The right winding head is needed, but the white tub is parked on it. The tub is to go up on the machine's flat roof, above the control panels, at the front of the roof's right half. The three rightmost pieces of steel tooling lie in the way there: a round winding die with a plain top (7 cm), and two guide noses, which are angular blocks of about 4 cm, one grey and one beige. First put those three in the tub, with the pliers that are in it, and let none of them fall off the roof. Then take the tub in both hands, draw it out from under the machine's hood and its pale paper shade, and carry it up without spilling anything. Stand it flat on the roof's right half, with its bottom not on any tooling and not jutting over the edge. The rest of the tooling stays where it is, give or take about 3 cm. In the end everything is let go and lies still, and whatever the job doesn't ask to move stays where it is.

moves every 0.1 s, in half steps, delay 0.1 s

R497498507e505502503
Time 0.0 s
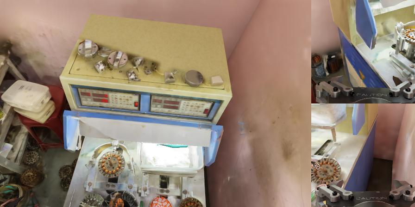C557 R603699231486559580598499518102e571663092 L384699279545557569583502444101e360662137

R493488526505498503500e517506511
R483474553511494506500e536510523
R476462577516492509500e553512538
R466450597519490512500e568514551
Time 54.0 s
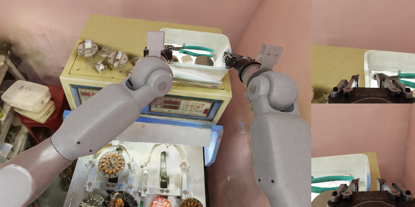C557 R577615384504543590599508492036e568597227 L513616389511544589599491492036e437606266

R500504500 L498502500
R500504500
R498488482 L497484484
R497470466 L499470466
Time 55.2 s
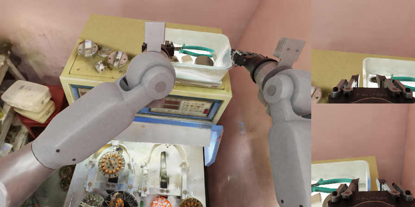C557 R576602373504544590599508492036e570589217 L512603378512544589599490492036e434600262

hold
hold
hold
hold
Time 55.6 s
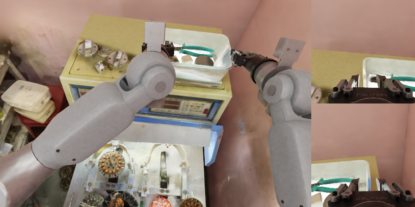C557 R576602373504544590599508492036e570589217 L512603378512544589599490492036e434600262

hold
hold
hold
hold
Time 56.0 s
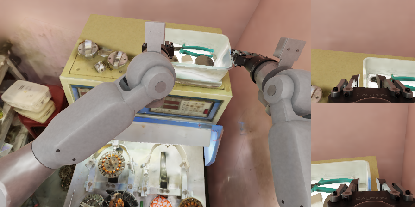C557 R576602373504544590599508492036e570589217 L512603378512544589599490492036e434600262

hold
hold
hold
hold
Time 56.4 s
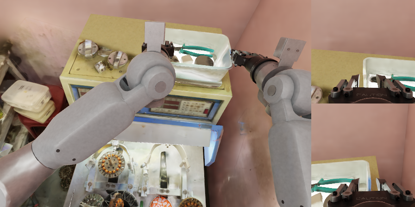C557 R576602373504544590599508492036e570589217 L512603378512544589599490492036e434600262

done
